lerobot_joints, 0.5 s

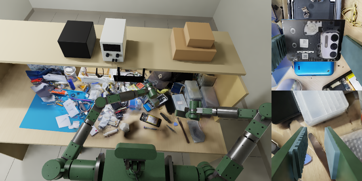R joints 38 59 -42 -118 79 57 97, 437 -352 100, 46 -7 -88, -18 -98 -1, 21. L joints -11 112 17 -47 -109 69 -12, 556 -126 58, 14 -19 -97, -82 -58 0, 67. Camera -108 11 1195, 56 0 -83, 4 -100 3
{"right_j1.pos": 37.6, "right_j2.pos": 59.4, "right_j3.pos": -42.4, "right_j4.pos": -118.5, "right_j5.pos": 78.9, "right_j6.pos": 57.5, "right_j7.pos": 97.5, "right_grip.pos": 24, "left_j1.pos": -11.0, "left_j2.pos": 112.2, "left_j3.pos": 16.8, "left_j4.pos": -46.9, "left_j5.pos": -108.9, "left_j6.pos": 68.7, "left_j7.pos": -11.9, "left_grip.pos": 78}

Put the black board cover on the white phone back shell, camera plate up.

{"right_j1.pos": 37.6, "right_j2.pos": 59.4, "right_j3.pos": -42.4, "right_j4.pos": -118.5, "right_j5.pos": 78.9, "right_j6.pos": 57.5, "right_j7.pos": 97.5, "right_grip.pos": 23, "left_j1.pos": -9.3, "left_j2.pos": 112.7, "left_j3.pos": 17.7, "left_j4.pos": -46.0, "left_j5.pos": -108.3, "left_j6.pos": 67.7, "left_j7.pos": -11.1, "left_grip.pos": 65}
